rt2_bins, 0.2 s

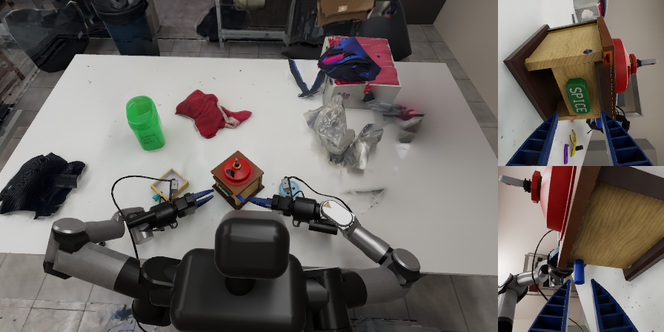R 340 -15 102, 24 96 -13, 20 -18 -96, 23. L 367 145 82, 53 -84 -10, -5 -15 99, 49. Camera -130 -32 1051, 55 3 -83, 5 -100 0

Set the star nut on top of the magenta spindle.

0 128 128 128 128 128 128 197 127 135 131 145 121 124 40
